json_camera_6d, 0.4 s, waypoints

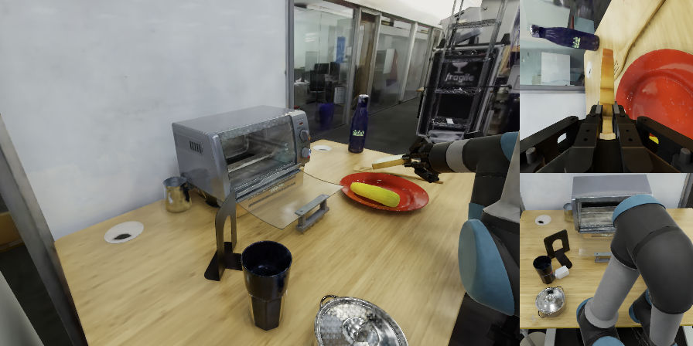R 432 -36 732, -17 1 99, 24 97 3, 10. Camera 401, -2 -91 -41
{"arm": {"position": [0.432, -0.036, 0.732], "rotation": [0.955, -0.244, 0.169, 0.242, 0.970, 0.033], "gripper": 0.010}}

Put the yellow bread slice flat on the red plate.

{"arm": {"position": [0.444, -0.001, 0.752], "rotation": [0.958, -0.238, 0.157, 0.237, 0.971, 0.029], "gripper": 0.000}}
